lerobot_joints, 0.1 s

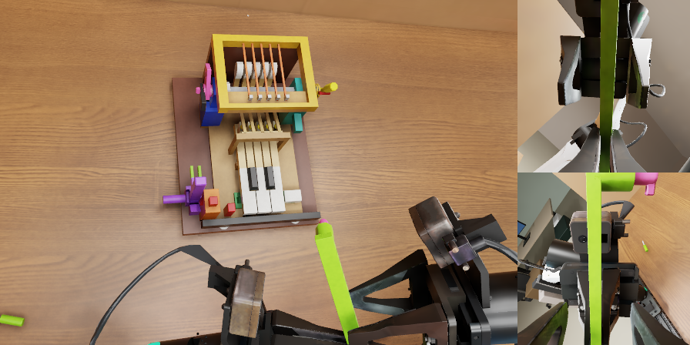R joints 44 72 106 -70 -43 25, 120 22 470, -2 91 -42, 65 -30 -70, 47. L joints -41 32 25 43 36 -76, 94 30 443, 10 -87 48, -64 31 70, 7. Camera 140 206 860, 27 -23 -93, -6 -97 23
{"right_j1.pos": 43.6, "right_j2.pos": 71.9, "right_j3.pos": 106.4, "right_j4.pos": -69.6, "right_j5.pos": -42.8, "right_j6.pos": 25.3, "right_grip.pos": 49, "left_j1.pos": -41.2, "left_j2.pos": 31.8, "left_j3.pos": 25.4, "left_j4.pos": 42.6, "left_j5.pos": 36.0, "left_j6.pos": -75.8, "left_grip.pos": 8}

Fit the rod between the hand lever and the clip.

{"right_j1.pos": 45.5, "right_j2.pos": 71.4, "right_j3.pos": 104.6, "right_j4.pos": -67.0, "right_j5.pos": -40.5, "right_j6.pos": 27.4, "right_grip.pos": 50, "left_j1.pos": -41.2, "left_j2.pos": 31.8, "left_j3.pos": 25.4, "left_j4.pos": 42.6, "left_j5.pos": 36.0, "left_j6.pos": -75.8, "left_grip.pos": 0}
